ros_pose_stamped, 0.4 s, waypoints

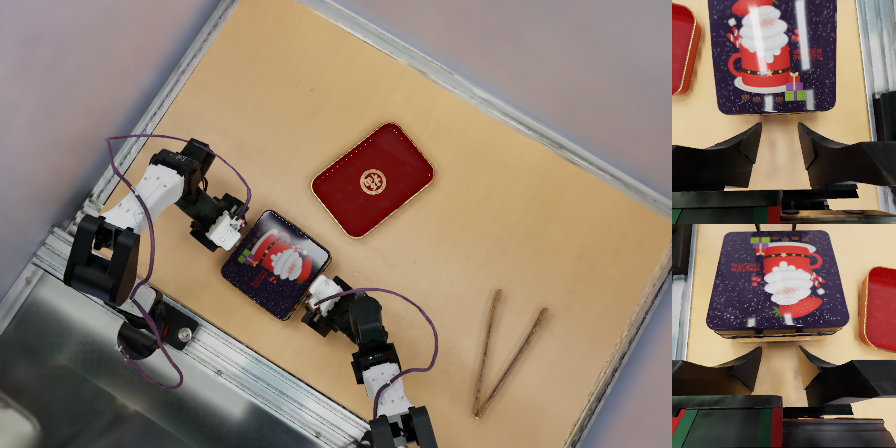R 210 24 35, 10 87 -48, 99 -12 0, 59. L 230 239 60, -9 -76 -64, -99 11 2, 59. Camera 183 -42 1485, 12 8 -99, 52 -85 0
right_pose: {position: {x: 0.2104, y: 0.0244, z: 0.0346}, orientation: {x: -0.642, y: -0.572, z: -0.383, w: 0.338}}
right_gripper: {position: 0.0591}
left_pose: {position: {x: 0.2299, y: 0.2393, z: 0.0598}, orientation: {x: 0.608, y: -0.672, z: 0.278, w: 0.319}}
left_gripper: {position: 0.0593}

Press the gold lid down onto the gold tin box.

right_pose: {position: {x: 0.2128, y: 0.0376, z: 0.0373}, orientation: {x: -0.639, y: -0.572, z: -0.386, w: 0.339}}
right_gripper: {position: 0.0598}
left_pose: {position: {x: 0.2307, y: 0.2248, z: 0.0604}, orientation: {x: 0.606, y: -0.675, z: 0.280, w: 0.314}}
left_gripper: {position: 0.0602}
